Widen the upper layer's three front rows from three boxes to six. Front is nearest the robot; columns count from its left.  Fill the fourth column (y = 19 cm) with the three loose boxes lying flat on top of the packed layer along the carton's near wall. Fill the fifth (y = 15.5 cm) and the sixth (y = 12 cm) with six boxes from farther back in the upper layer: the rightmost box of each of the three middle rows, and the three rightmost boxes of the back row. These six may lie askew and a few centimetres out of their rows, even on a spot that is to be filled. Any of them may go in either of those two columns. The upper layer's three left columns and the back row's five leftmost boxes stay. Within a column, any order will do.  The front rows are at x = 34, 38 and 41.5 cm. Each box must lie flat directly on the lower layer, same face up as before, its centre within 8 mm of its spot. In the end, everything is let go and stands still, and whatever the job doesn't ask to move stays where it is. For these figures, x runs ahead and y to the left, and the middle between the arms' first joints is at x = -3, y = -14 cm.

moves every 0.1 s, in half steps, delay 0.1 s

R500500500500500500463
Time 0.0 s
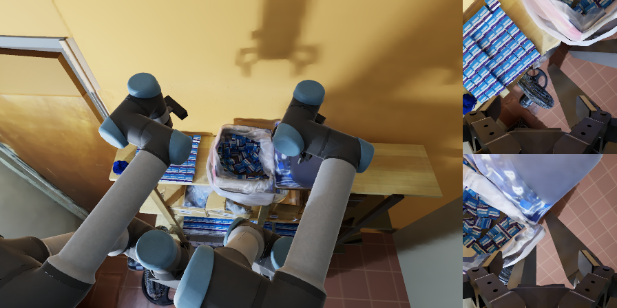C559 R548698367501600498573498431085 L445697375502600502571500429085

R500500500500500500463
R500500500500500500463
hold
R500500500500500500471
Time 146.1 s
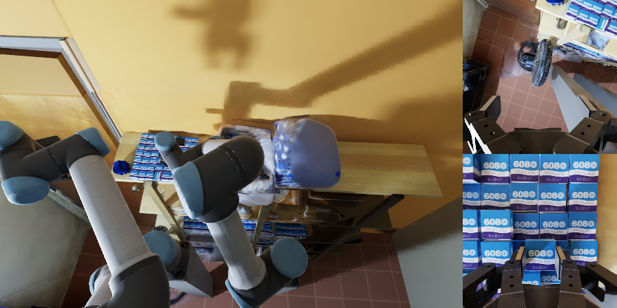C559 R436778395499599513600502494032 L370697337499600502596500527085

R501510496
R501508496
R501506496
R500504497
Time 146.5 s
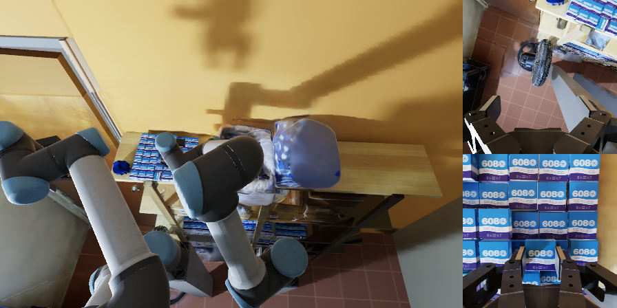C559 R436779395499599513600502494032 L370697337499600502596500527085

hold
hold
hold
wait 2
R502498501500500500517
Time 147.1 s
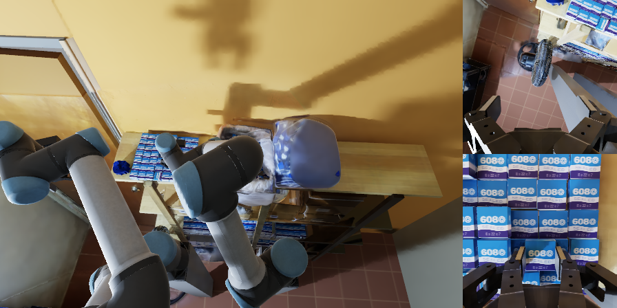C559 R436779394499599513600502494032 L370697337499600502596500527085

R502498501500500500517
R502496501500500500517
R502496501500500500517
R499496502494498510517
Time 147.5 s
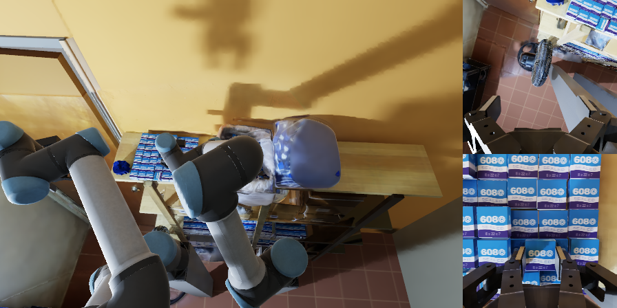C559 R436779394499599513600502494038 L370697337499600502596500527085

R499496502487498524500
R497494503481498534500
R499494502477496541500
R489494504481498534500
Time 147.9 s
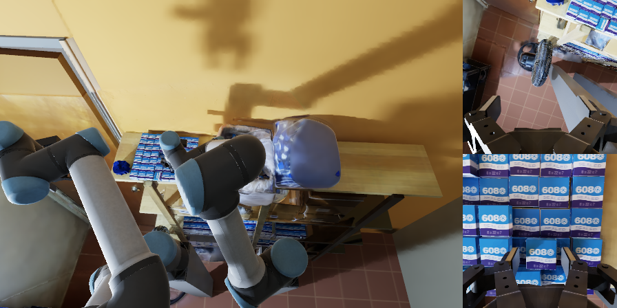C559 R436779394491599508599509495048 L370697337499600502596500527085

R482494505488498526500
R476494506494500516500
R472496505498500509500
R472498505
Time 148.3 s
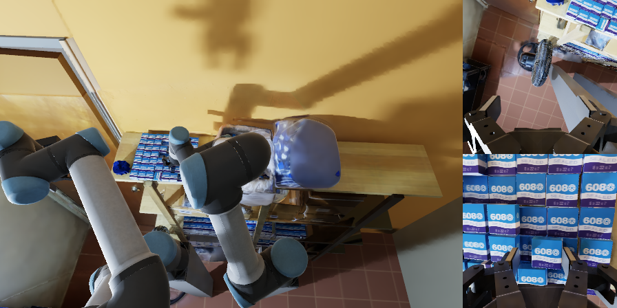C559 R434779394480598501598521495048 L370697337499600502596500527085

R472500505
R473502503
R477502502
R483502501
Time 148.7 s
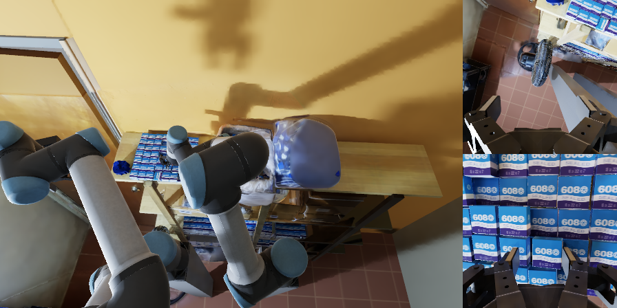C559 R431778395478598501597522495048 L370697337499600502596500527085

R489502501
R493500499
R496496499
R498480499
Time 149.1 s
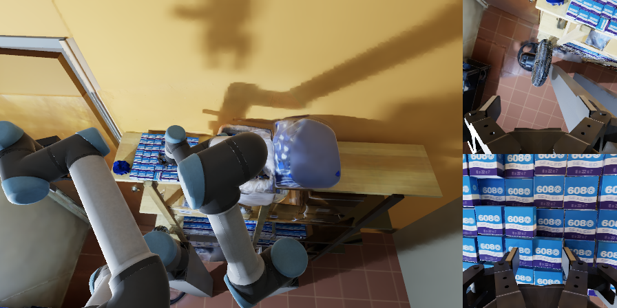C559 R429778395478598501597522495048 L370697337499600502596500527085

R501462498
R503464500
R502470501
R502480501
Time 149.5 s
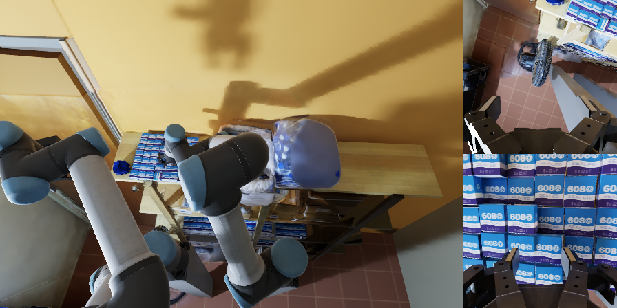C559 R430776395478598501598522495048 L370697337499600502596500527085

R500486503
R500490503
R500492503
R500494503
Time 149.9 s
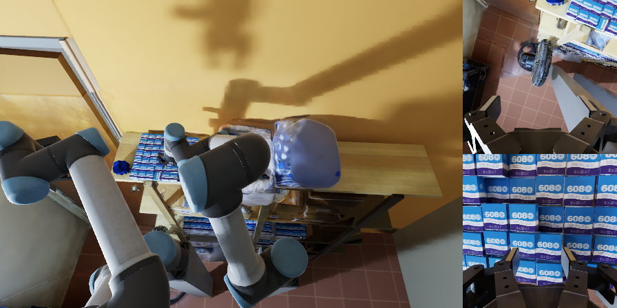C559 R430774394478598501598522495048 L370697337499600502596500527085

R500496503
hold
hold
hold
